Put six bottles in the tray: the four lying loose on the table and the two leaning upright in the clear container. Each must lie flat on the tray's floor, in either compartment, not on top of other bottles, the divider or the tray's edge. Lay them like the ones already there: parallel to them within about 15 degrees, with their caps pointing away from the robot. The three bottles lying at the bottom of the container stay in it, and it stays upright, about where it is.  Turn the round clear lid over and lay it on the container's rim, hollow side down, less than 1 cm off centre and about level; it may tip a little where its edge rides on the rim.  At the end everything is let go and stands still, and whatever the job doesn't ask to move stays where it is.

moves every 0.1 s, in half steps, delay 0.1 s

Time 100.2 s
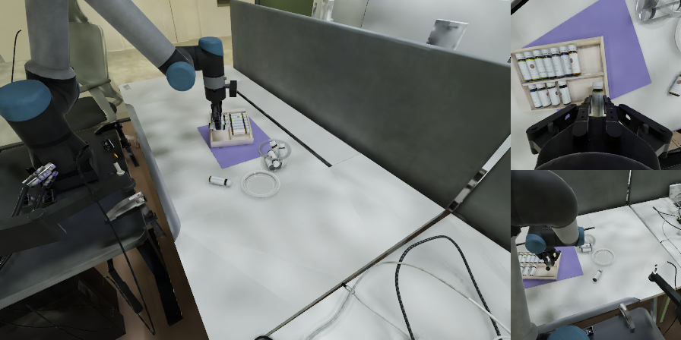C542 R461623459497600500505500400022

R489522595500482504490
R493516557499490503490
R495510531
R496504515
R497502508
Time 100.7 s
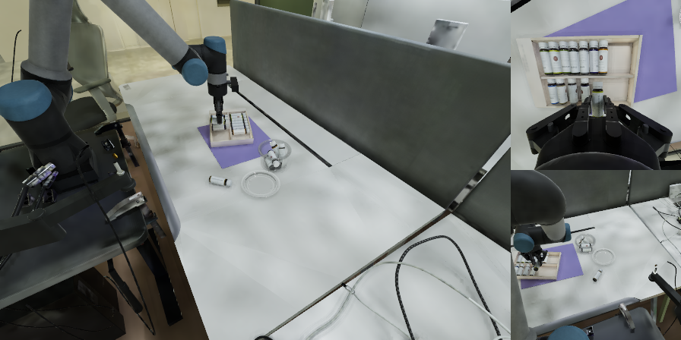C542 R460626473495600499515500401022

R497500504
hold
hold
hold
hold
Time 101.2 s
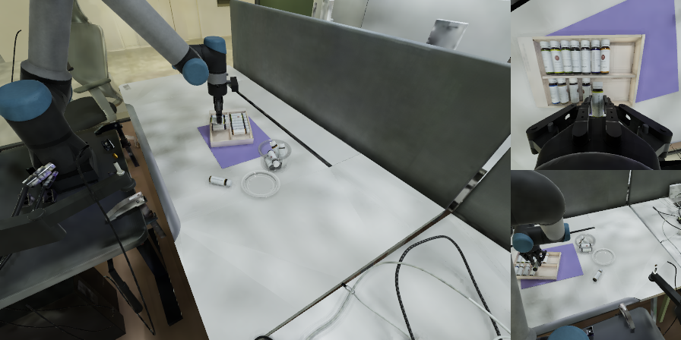C542 R459626474495600499515500401022

hold
R501514497
R500528496
R500538496
R497544495
R497540495
R496534496
R500526496
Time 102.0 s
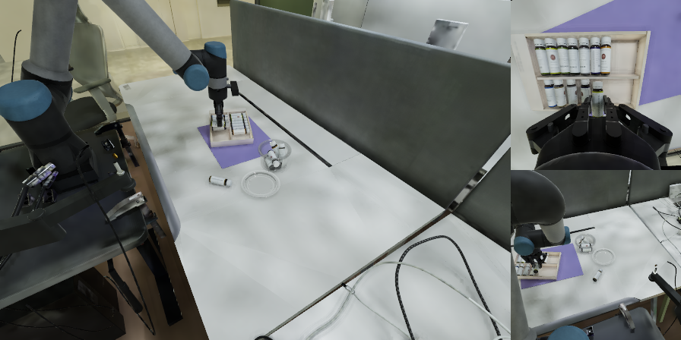C542 R459631474495600499515500401022

R503520496
R505516497500500496490
R508512498501500493490
R508510498501500488490
R505512497502500486490
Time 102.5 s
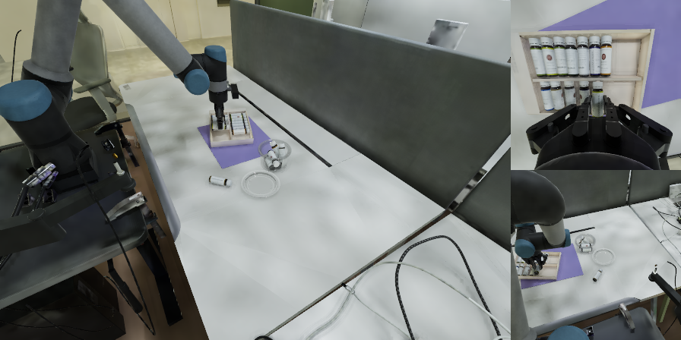C542 R460634474496600499515500401022

R501516497503500479490
R499520498505500473490
R494520496505500473490
R489518496505500475490
R489514496503500483490
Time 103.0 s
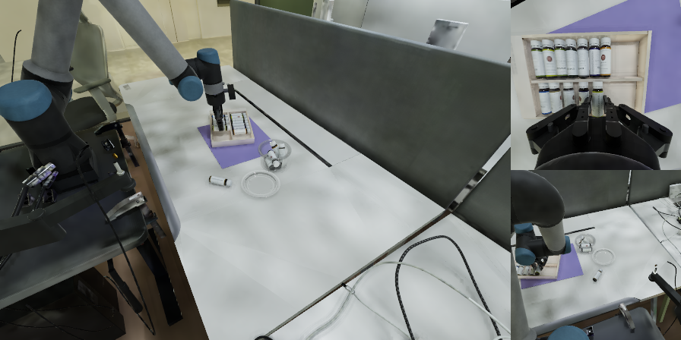C542 R461636474507600501515500401022

R489510496501500488490
R489508496502500495514
R492506497501500497506
R492506497500500500506
R493504499500500500506
